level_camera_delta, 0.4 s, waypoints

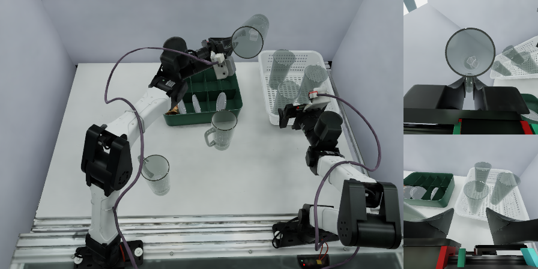R 311 757 590, -21 11 97, 98 0 21, 87. L 94 537 652, 91 -18 38, 35 84 -43, 13. Camera 928, 0 84 54, 100 -1 0

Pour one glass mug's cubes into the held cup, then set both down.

R518515499501508499501 L500500500500500500487
